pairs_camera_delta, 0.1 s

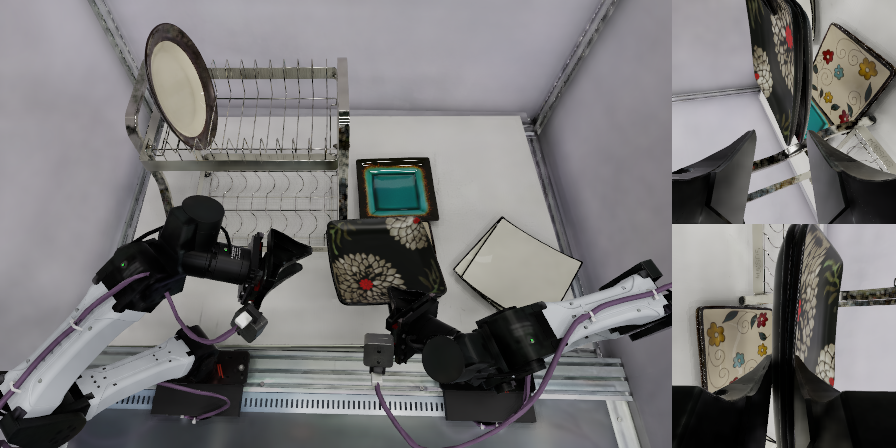R 94 127 728, -70 -31 64, 0 -90 -43, 15. L -61 63 700, 90 24 35, -42 65 63, 43. Camera 968, 0 -50 -87

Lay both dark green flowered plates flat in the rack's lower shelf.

R: position x=-8 y=-16 z=-22 rotation rx=+3.6 ry=-2.9 rz=+1.0 grip=-15 | L: position x=+0 y=-1 z=+0 rotation rx=+0.1 ry=+0.1 rz=-0.2 grip=-1
